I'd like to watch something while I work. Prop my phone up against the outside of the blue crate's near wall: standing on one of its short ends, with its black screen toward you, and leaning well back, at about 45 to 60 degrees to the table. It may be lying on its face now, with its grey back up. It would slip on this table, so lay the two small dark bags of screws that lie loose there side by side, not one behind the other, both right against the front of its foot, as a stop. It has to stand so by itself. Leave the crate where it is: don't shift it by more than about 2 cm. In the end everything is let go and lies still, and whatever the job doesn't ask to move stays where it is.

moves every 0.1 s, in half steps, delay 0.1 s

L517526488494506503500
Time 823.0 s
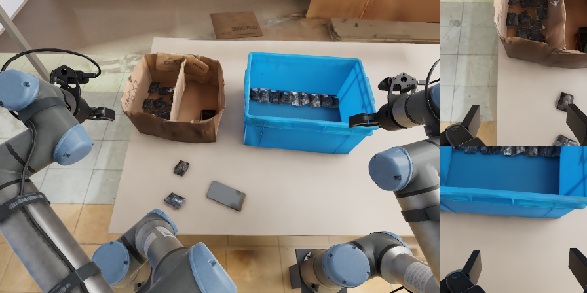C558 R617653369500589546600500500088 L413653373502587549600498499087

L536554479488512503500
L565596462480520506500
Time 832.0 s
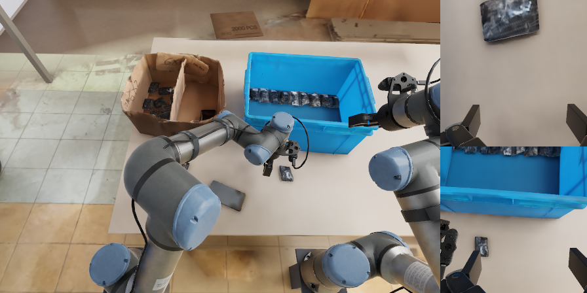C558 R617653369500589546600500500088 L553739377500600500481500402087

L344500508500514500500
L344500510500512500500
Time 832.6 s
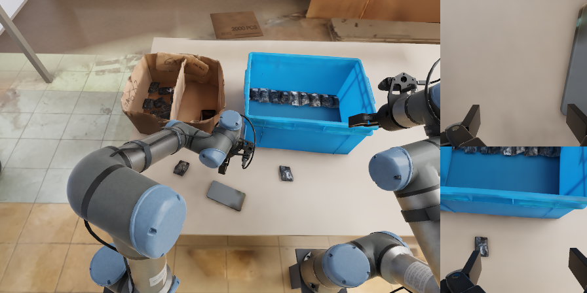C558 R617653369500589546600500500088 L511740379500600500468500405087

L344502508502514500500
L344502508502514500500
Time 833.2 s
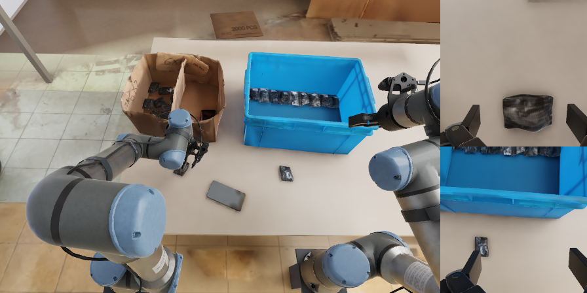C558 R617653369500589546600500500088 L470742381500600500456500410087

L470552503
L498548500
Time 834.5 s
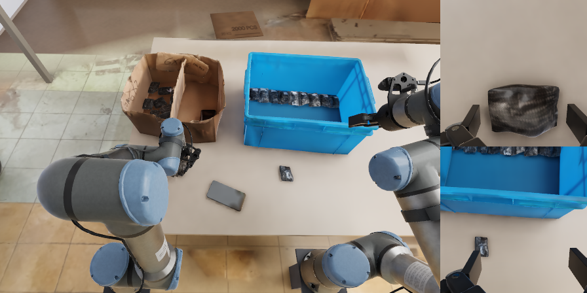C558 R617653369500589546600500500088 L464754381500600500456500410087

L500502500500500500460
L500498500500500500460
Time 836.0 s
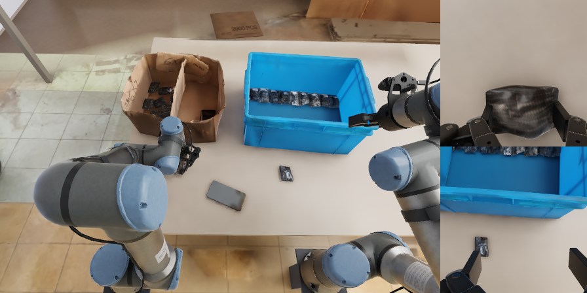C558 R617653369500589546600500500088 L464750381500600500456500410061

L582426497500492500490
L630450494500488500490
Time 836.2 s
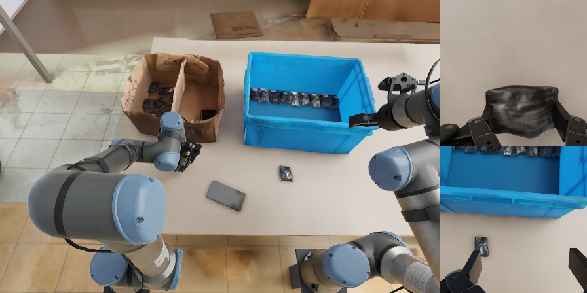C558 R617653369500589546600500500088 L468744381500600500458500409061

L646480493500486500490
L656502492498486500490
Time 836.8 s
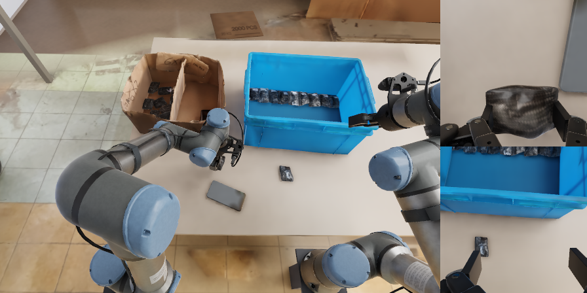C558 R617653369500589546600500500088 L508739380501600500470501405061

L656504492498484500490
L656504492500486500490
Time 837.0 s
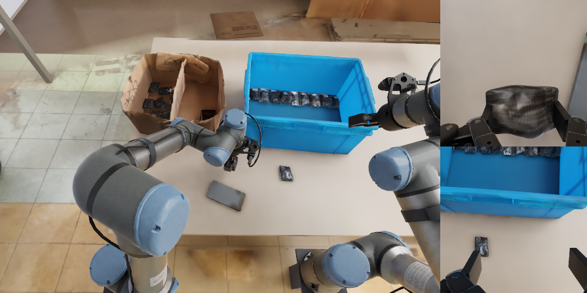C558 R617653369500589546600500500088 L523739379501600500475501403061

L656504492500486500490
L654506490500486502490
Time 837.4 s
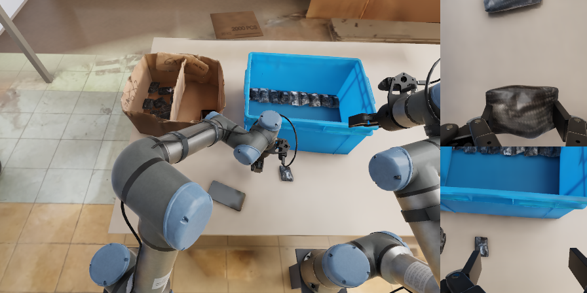C558 R617653369500589546600500500088 L551739378501600501484501401061

L600544493500490500490
L550564494
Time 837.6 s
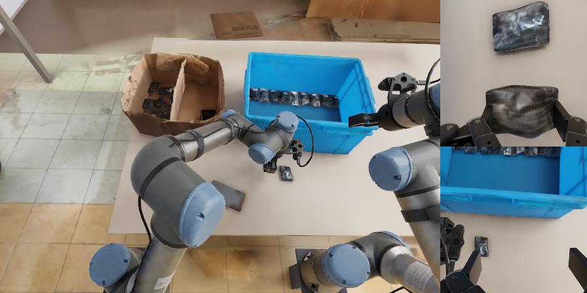C558 R617653369500589546600500500088 L563741378500600500488500401061

L524564498
L500556500
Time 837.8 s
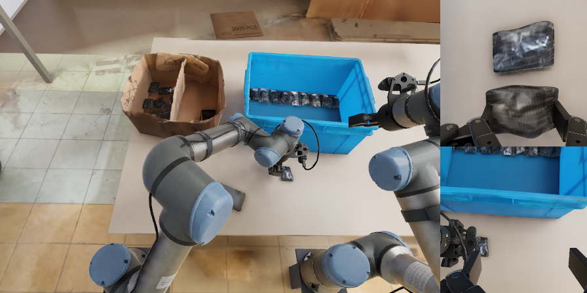C558 R617653369500589546600500500088 L567746377501600501489501401061

L500544498
L498526498498500500526
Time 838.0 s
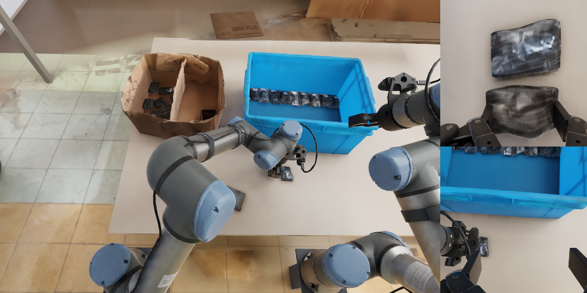C558 R617653369500589546600500500088 L568751377501600501489501401061

L498514498498500500526
L500506498498500500526
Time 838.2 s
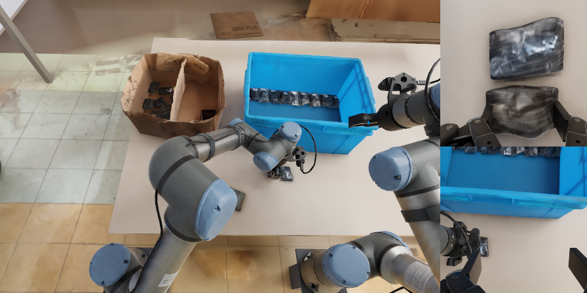C558 R617653369500589546600500500088 L568753377501600500489500401065

L498506498500500502518
L500506498500500502505
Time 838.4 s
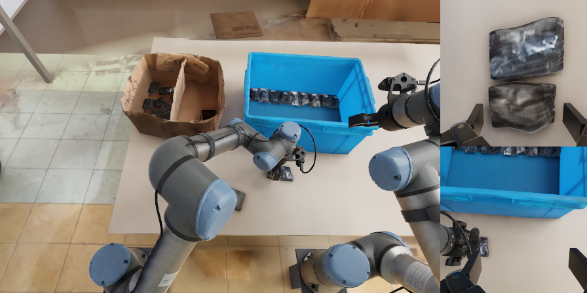C558 R617653369500589546600500500088 L568753377501600500489500401084

hold
hold
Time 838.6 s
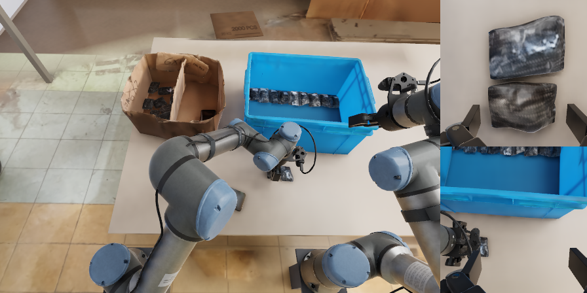C558 R617653369500589546600500500088 L567753377500600500489500401087

hold
hold
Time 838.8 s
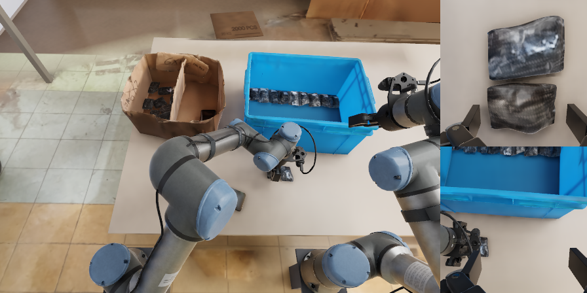C558 R617653369500589546600500500088 L567753377500600500489500401087

L500466500
L500432500
L456416482499506494500
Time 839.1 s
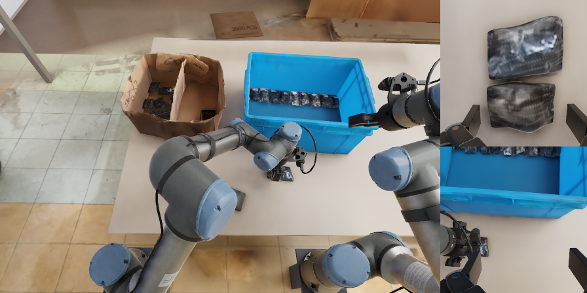C558 R617653369500589546600500500088 L567751377500600500489500401087

L415428466497514488500
L369470446496520482500
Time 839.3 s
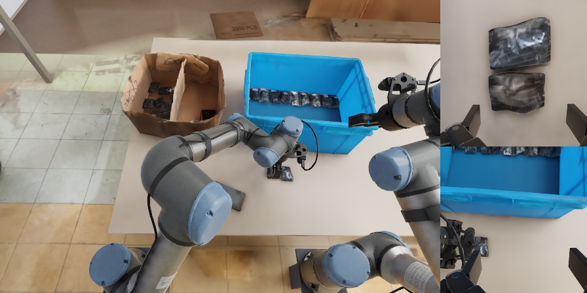C558 R617653369500589546600500500088 L563743375502600499487500401087

L358498442496522482500
L348522435496522480500
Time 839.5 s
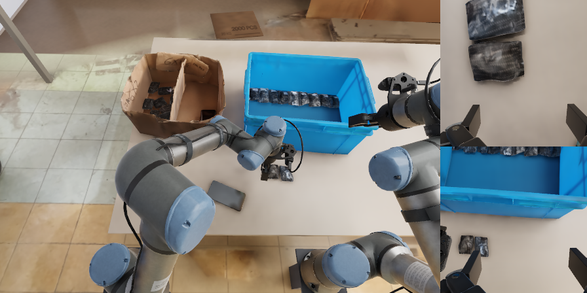C558 R617653369500589546600500500088 L551741370507600498481499402087

L350520437494524480500
L350522437494524480500
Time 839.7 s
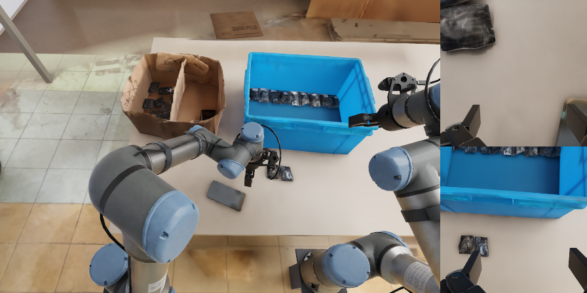C558 R617653369500589546600500500088 L541743366511599496475499403087

L350522439496524482500
L377518451497518484500
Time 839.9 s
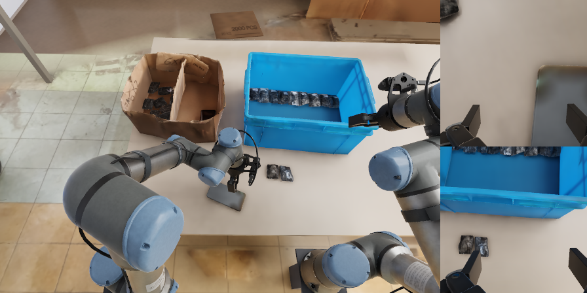C558 R617653369500589546600500500088 L527745360517598493468498405087

L406514460499514488500
L454506480499508494500
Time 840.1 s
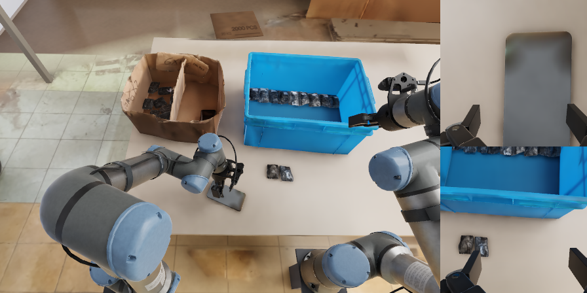C558 R617653369500589546600500500088 L513747354522597490461499408087

L479502492
hold
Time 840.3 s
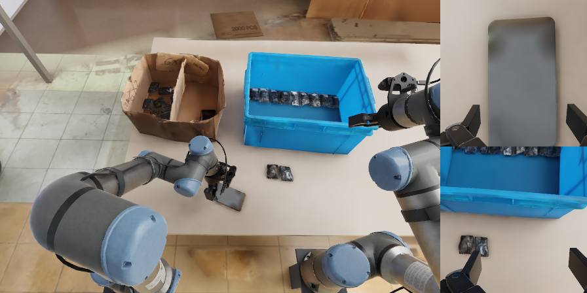C558 R617653369500589546600500500088 L509748352524597489458500409087

hold
hold
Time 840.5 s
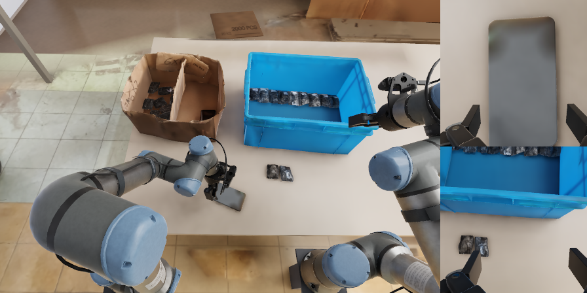C558 R617653369500589546600500500088 L509748352524597489458500409087

L508498495
L517498488
L515498491
L508500497
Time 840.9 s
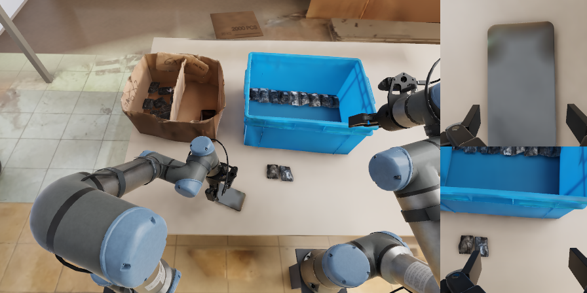C558 R617653369500589546600500500088 L510748351524597489458500409087

hold
hold
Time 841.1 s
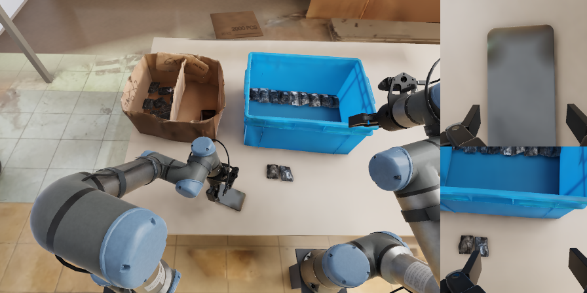C558 R617653369500589546600500500088 L511748351524597489458500409087

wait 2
L506500497
L510500495
L508500495
hold
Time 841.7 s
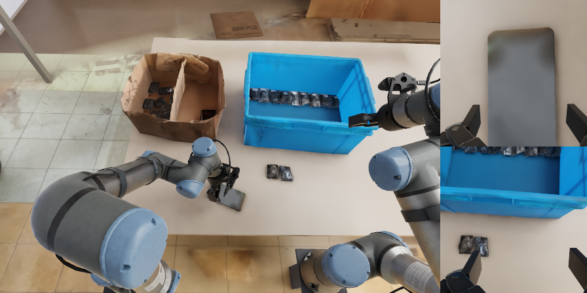C558 R617653369500589546600500500088 L512748350524597489458500409087

hold
hold
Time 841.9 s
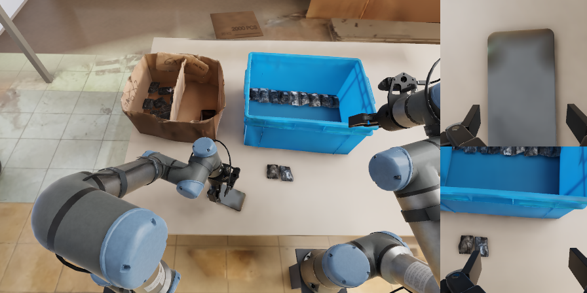C558 R617653369500589546600500500088 L512748350524597489458500409087

L504500498
L506500497
L506500497
hold
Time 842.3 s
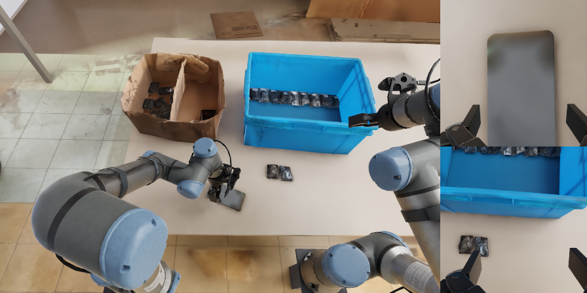C558 R617653369500589546600500500088 L512748350524597489458500409087

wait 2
L502500500500498500500
L504500498
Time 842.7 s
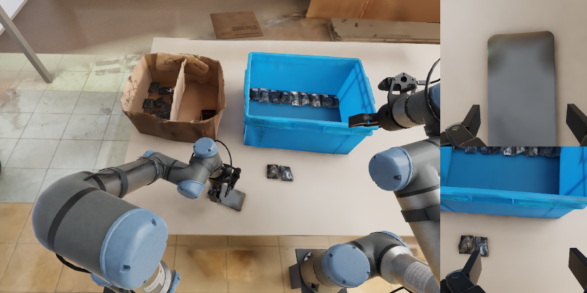C558 R617653369500589546600500500088 L512748350524597489458500409087

hold
hold
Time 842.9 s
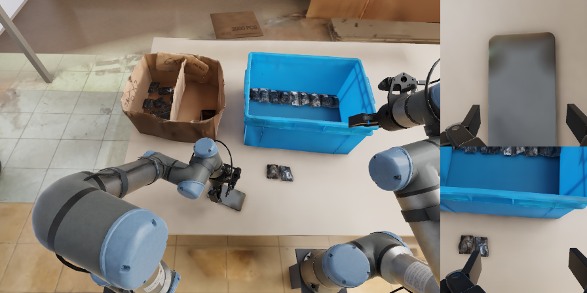C558 R617653369500589546600500500088 L513748350524597490459500409087

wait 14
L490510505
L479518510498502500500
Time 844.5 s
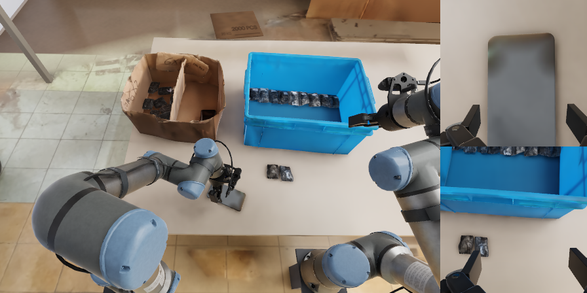C558 R617653369500589546600500500088 L513748350524597489459500409087

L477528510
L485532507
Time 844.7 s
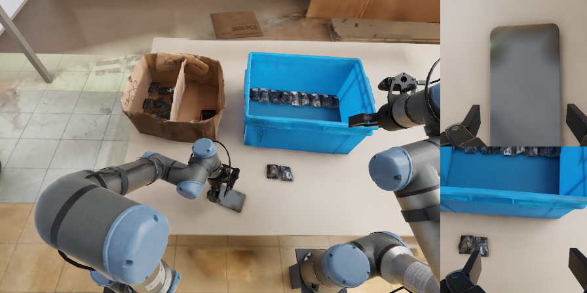C558 R617653369500589546600500500088 L511750350524597489458500409087

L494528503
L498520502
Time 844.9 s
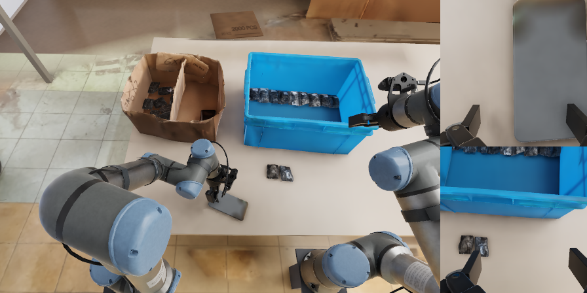C558 R617653369500589546600500500088 L510753351524597488458499409087

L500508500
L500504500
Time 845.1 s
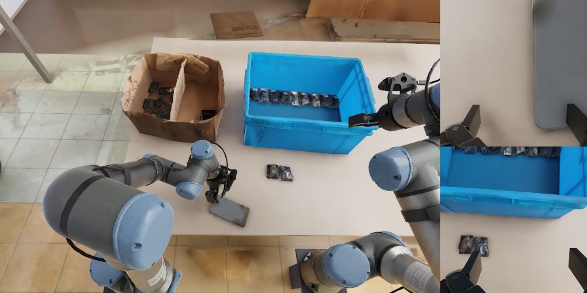C558 R617653369500589546600500500088 L510754351524596488458499409087

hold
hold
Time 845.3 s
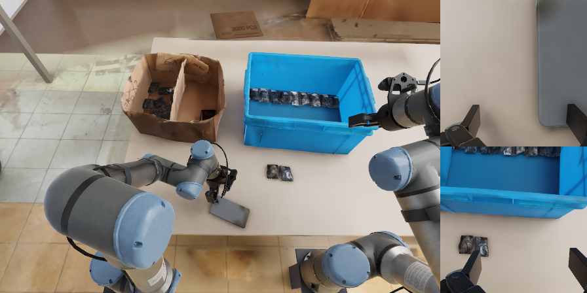C558 R617653369500589546600500500088 L510754351524596489458499409088

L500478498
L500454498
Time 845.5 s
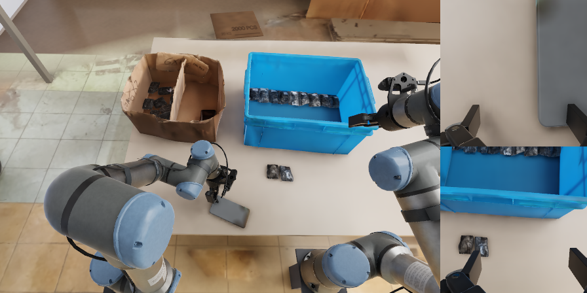C558 R617653369500589546600500500088 L510754351524596488458499409087

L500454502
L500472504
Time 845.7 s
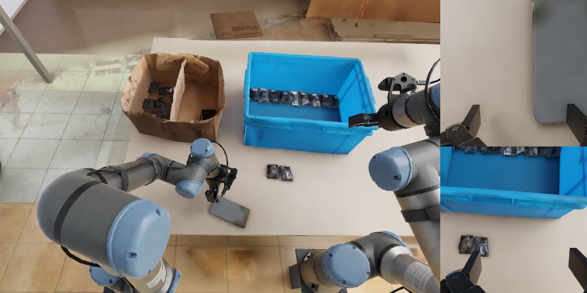C558 R617653369500589546600500500088 L509750351523596488458499409087

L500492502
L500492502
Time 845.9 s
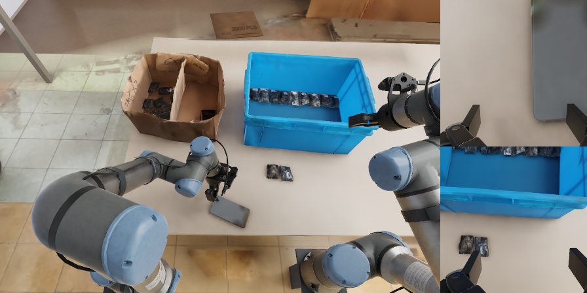C558 R617653369500589546600500500088 L510748351523596488458499409087

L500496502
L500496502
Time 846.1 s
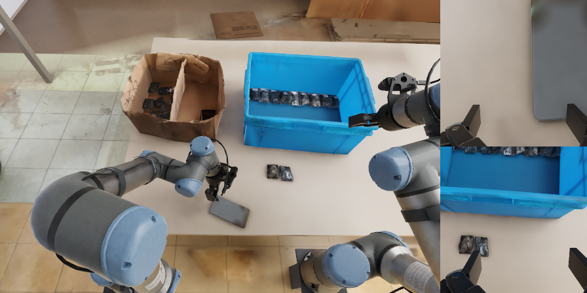C558 R617653369500589546600500500088 L510748351524596488458499409087

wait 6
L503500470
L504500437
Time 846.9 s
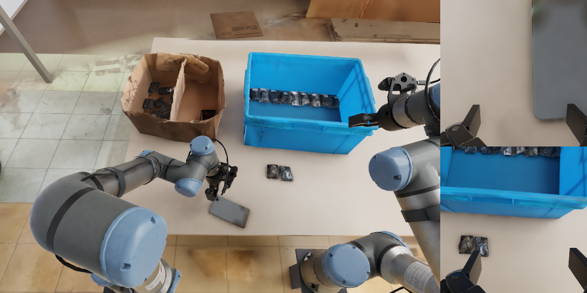C558 R617653369500589546600500500088 L510748351524596488458499409087

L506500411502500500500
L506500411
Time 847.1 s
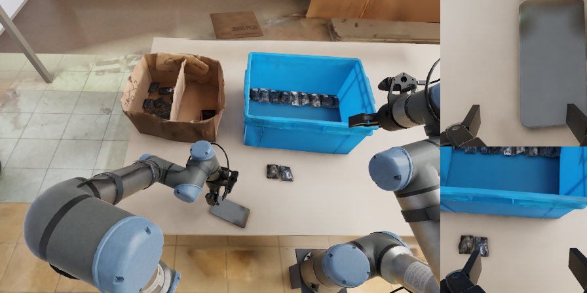C558 R617653369500589546600500500088 L510748344524597489458499409087

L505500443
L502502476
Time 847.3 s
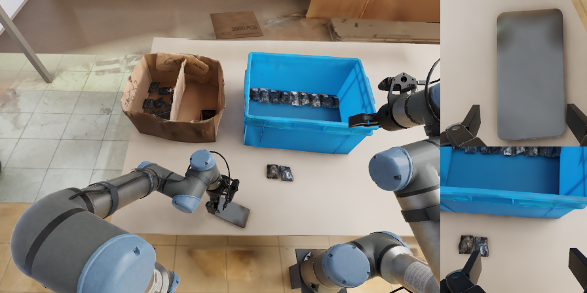C558 R617653369500589546600500500088 L511747337524597489458500409087

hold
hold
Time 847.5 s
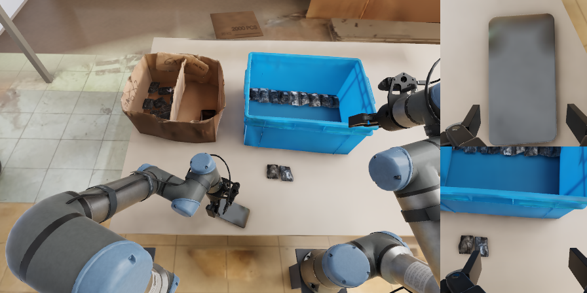C558 R617653369500589546600500500088 L511747335524597489458500409087

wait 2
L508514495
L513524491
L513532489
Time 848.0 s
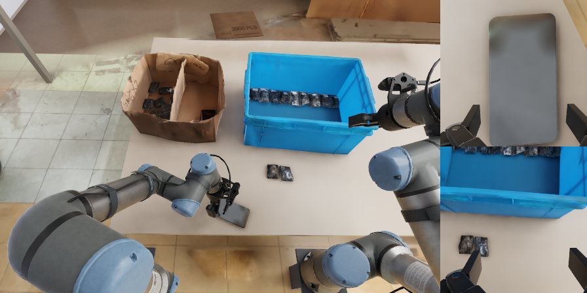C558 R617653369500589546600500500088 L511749335524597489458500409087

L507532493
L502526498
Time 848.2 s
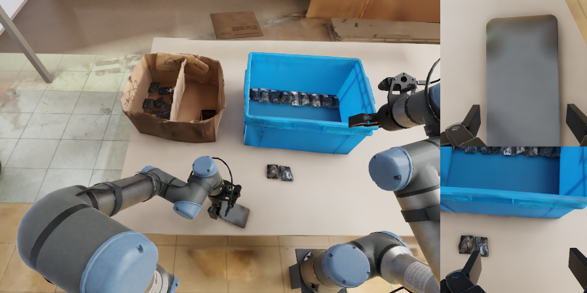C558 R617653369500589546600500500088 L512751334524597489458500409087

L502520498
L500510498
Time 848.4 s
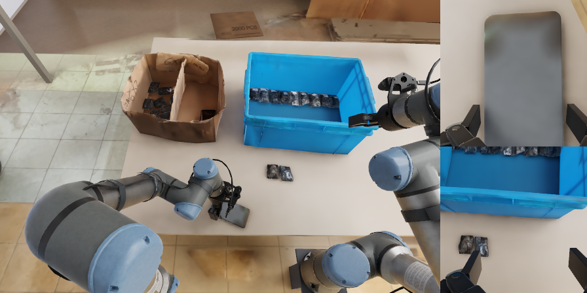C558 R617653369500589546600500500088 L513754334524597489458500409087

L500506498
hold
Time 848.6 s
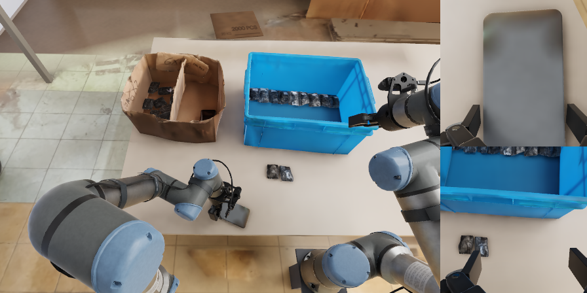C558 R617653369500589546600500500088 L513755334524597489458500409087

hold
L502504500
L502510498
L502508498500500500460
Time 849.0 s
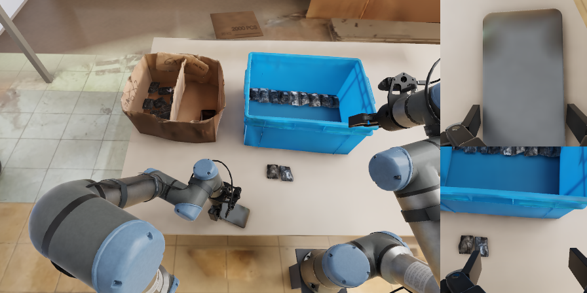C558 R617653369500589546600500500088 L513755334524597489458500409087

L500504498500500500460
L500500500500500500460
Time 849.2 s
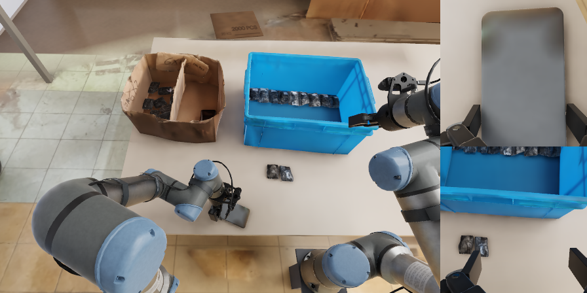C558 R617653369500589546600500500088 L513756334524597489458500409084

L500500500500500500460
L500500500500500500460
